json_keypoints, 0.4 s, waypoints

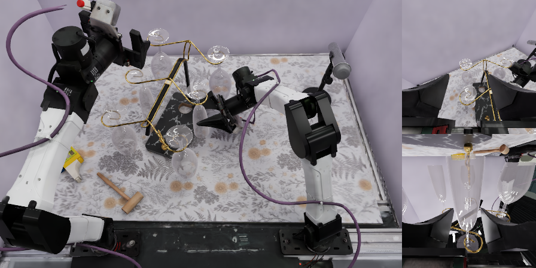R 353 25 158, -24 89 -38, -97 -25 3, 62. L 407 188 429, 91 -42 -4, -42 -90 -9, 92. Camera -190 3 940, 52 2 -85, 0 -100 -2
{"right": {"points": [382.4, -82.1, 203.4, 393.1, 35.2, 156.4, 313.6, 14.8, 159.0]}, "left": {"points": [297.6, 238.0, 433.7, 383.2, 137.6, 424.5, 429.9, 238.5, 434.3]}}

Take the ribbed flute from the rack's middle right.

{"right": {"points": [383.7, -80.0, 205.0, 390.4, 36.3, 158.3, 319.2, 17.8, 159.9]}, "left": {"points": [297.5, 238.0, 433.7, 383.2, 137.6, 424.7, 429.9, 238.5, 434.5]}}
